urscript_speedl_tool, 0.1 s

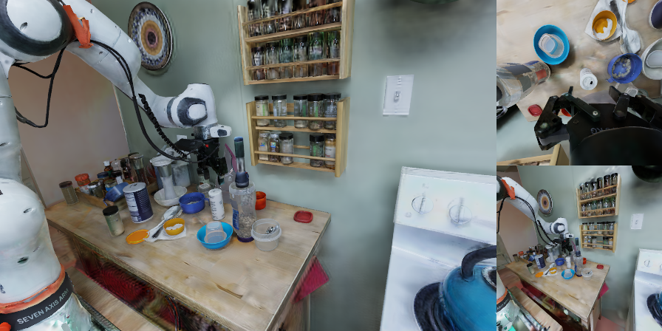R -159 370 843, 1 100 -2, -69 2 72, 86. Camera 519, -3 35 94, 100 9 0

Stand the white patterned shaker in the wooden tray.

speedl(in_tool([0.000, 0.000, 0.000, 0.00, 0.00, 0.00]), a=5)
rq_move(0)
